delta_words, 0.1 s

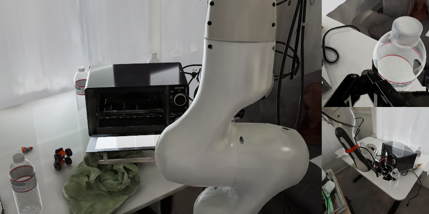R 219 627 1067, 31 57 76, 92 2 -39, 57. Camera 767, 0 49 87, 100 0 0

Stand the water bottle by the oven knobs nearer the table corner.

R right 15 up 2 away 16 cw 1 tipright 1 close 41
